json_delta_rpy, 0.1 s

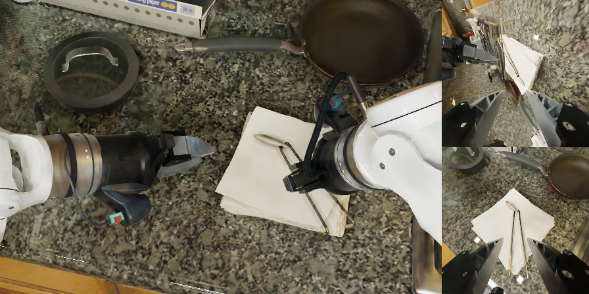R 540 -104 113, 36 26 -89, 55 -84 -3, 43. L 533 51 121, 45 -77 -45, 3 51 -86, 39. Camera 88 -44 920, 50 8 -86, 15 -99 0

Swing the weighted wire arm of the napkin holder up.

{"right": {"position": {"x": -0.4, "y": 0.8, "z": -0.7}, "rotation": {"roll": -0.7, "pitch": 0.3, "yaw": 0.4}}, "left": {"position": {"x": -0.2, "y": 0.7, "z": -1.0}, "rotation": {"roll": 0.6, "pitch": -0.6, "yaw": -0.3}, "grip": 0.48}}
